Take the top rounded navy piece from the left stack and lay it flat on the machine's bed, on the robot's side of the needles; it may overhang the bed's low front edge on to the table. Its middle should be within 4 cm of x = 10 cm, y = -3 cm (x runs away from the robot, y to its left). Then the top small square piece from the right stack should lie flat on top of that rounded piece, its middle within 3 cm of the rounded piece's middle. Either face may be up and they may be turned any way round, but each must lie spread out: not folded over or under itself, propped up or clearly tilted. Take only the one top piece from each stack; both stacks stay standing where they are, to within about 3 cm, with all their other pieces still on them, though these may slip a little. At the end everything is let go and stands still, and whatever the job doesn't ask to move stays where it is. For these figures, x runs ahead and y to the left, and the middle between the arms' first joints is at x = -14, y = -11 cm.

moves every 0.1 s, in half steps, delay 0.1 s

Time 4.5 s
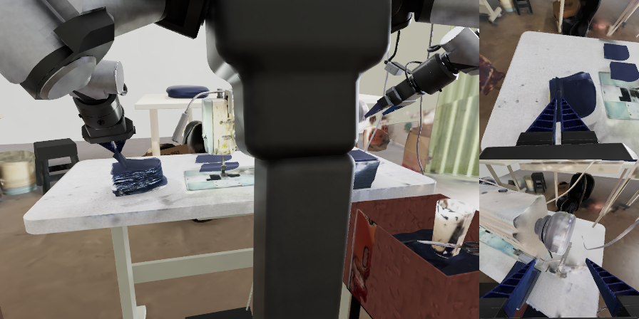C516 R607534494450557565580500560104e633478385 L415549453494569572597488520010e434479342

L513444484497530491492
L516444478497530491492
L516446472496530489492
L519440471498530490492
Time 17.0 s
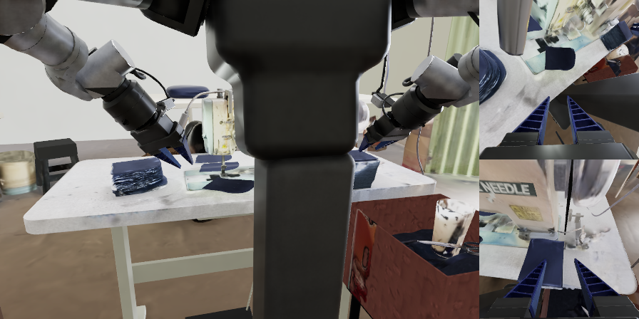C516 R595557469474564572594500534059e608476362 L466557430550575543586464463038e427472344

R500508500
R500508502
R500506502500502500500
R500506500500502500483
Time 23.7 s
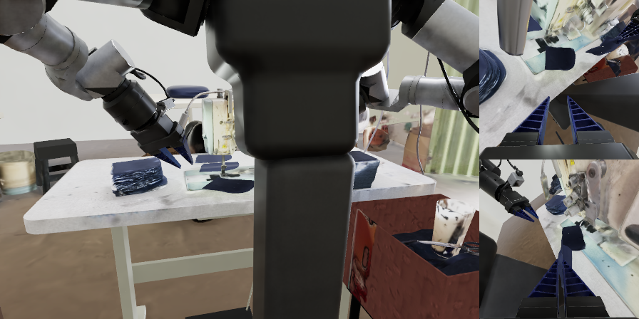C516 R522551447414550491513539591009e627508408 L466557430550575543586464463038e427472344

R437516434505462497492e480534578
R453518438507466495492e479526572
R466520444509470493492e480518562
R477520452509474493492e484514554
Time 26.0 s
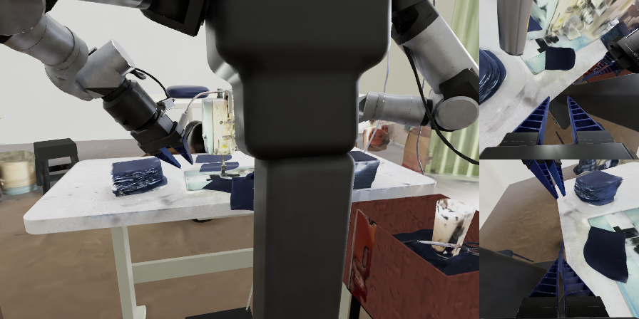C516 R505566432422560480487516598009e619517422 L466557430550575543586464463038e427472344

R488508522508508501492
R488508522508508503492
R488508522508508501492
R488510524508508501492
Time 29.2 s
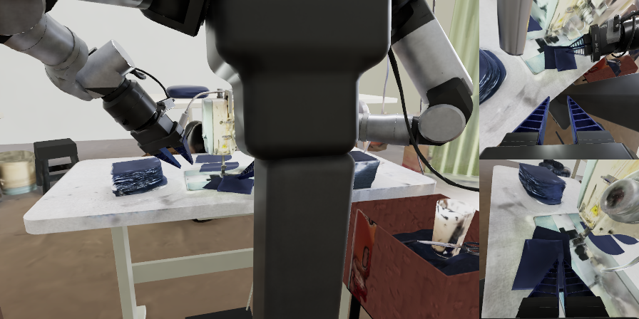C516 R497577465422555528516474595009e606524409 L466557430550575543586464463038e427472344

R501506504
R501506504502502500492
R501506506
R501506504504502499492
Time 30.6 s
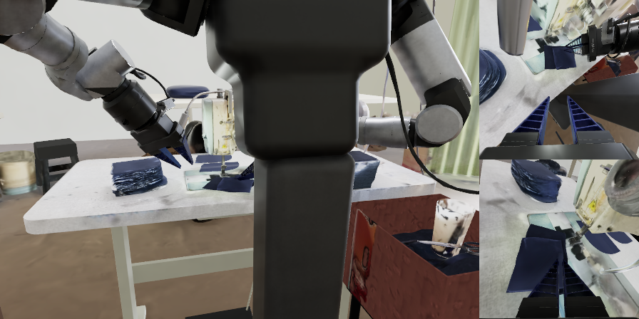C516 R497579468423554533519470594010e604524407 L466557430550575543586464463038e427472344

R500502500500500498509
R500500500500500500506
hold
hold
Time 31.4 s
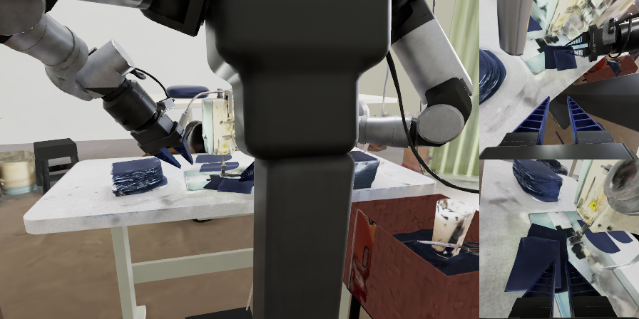C516 R499578466422556530517472595025e606523408 L466557430550575543586464463038e427472344

R511472492496496501500
R511472492495496503500
R513474492493496503500
R513474492493496503500
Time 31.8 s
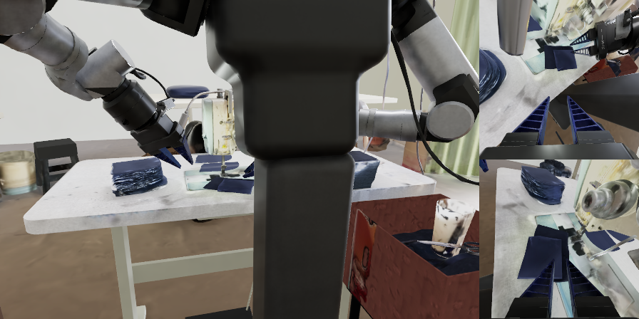C516 R502574464421556525514477596025e611521410 L466557430550575543586464463038e427472344

R507482495
R507482495498496502511
R510478489494494501511
R513474492494494501506
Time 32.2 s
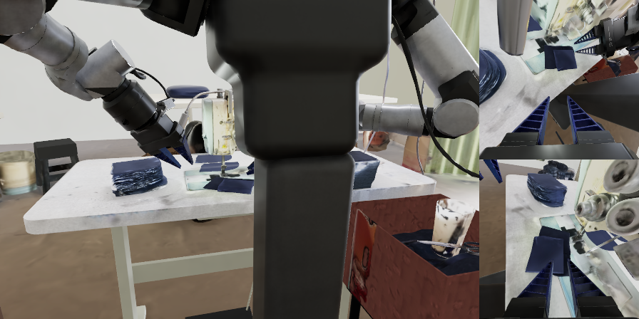C516 R505570462420557520511481597035e616519413 L466557430550575543586464463038e427472344

R512474490494494501500
R512474490494494501500
R512472490493494503500
R511476492493494503500
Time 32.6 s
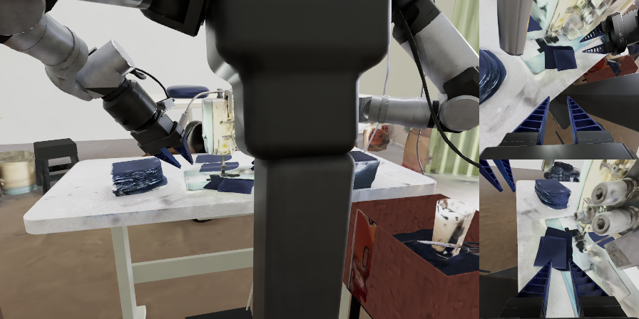C516 R508566459419557514507486599036e620516417 L466557430550575543586464463038e427472344

R505486497
R500492502
R498496502
R498496502
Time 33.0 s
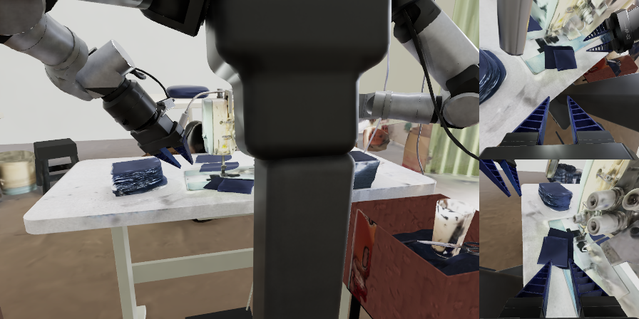C516 R509564459419557512505488599036e622514419 L466557430550575543586464463038e427472344

hold
hold
hold
hold
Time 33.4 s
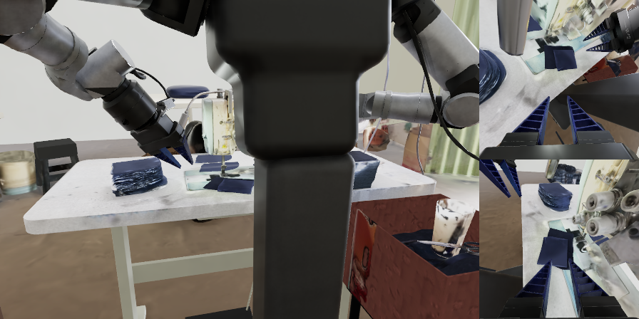C516 R508564459418557512506488599036e622514419 L466557430550575543586464463038e427472344

hold
hold
hold
hold
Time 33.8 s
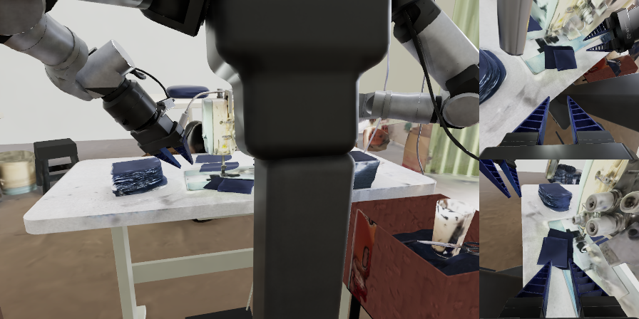C516 R508564459418557512506488599036e622514419 L466557430550575543586464463038e427472344

hold
hold
hold
hold
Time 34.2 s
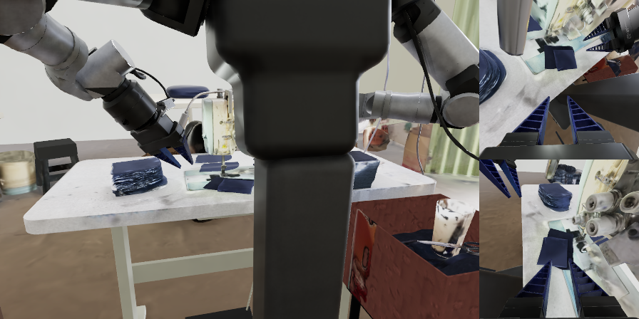C516 R508564459418557512506488599036e622514419 L466557430550575543586464463038e427472344

done
